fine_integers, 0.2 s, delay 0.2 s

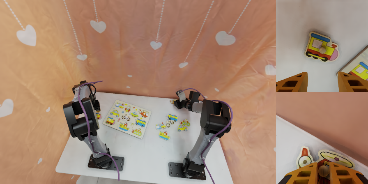R 470 -216 18, 64 40 -65, 53 -85 1, 10. L 281 373 76, 0 -1 -100, 38 -92 1, 33. Camera -109 62 811, 63 3 -78, 9 -100 3
47047,-21614,1835,-25673,-7355,-11752,1039,28087,37287,7587,30742,6098,55,3302

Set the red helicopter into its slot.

47000,-21720,5928,-25427,-7684,-12947,0,28080,37278,7599,30746,6101,56,3365
